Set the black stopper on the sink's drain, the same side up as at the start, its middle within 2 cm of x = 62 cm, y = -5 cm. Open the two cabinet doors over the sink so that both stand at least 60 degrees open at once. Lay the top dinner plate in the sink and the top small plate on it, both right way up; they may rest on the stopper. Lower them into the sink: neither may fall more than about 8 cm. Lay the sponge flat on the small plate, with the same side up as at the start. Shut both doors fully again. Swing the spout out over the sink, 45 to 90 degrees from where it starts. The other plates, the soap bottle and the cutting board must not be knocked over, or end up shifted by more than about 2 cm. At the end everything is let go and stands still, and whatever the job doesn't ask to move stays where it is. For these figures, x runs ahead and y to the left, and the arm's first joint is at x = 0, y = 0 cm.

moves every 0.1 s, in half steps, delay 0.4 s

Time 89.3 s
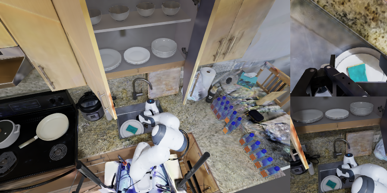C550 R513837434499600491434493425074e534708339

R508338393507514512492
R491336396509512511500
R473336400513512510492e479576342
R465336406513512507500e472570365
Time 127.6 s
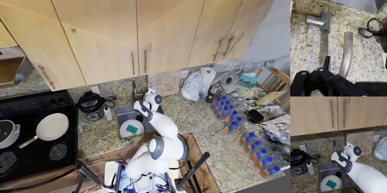C550 R486780476459569560417499444089e530705327

hold
hold
hold
hold
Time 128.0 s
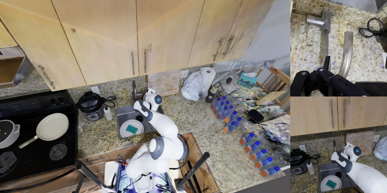C550 R487780476459568560417499444089e530705327

done
